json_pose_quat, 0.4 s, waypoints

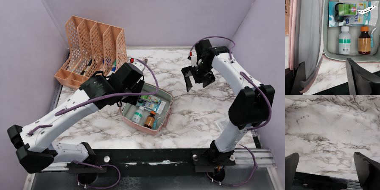R 338 -241 150, 18 5 -98, 27 -96 0, 88. L 229 98 266, 62 -21 -75, -41 -91 -8, 61. Camera -114 44 854, 49 -1 -87, -1 -100 0
{"right": {"position": [0.338, -0.241, 0.150], "rotation": [0.013, -0.986, -0.136, -0.094], "gripper": 0.088}, "left": {"position": [0.229, 0.098, 0.266], "rotation": [0.036, 0.913, -0.210, 0.348], "gripper": 0.061}}

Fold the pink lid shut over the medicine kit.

{"right": {"position": [0.337, -0.241, 0.149], "rotation": [0.013, -0.986, -0.135, -0.093]}, "left": {"position": [0.218, 0.042, 0.233], "rotation": [-0.082, 0.896, -0.207, 0.383], "gripper": 0.071}}
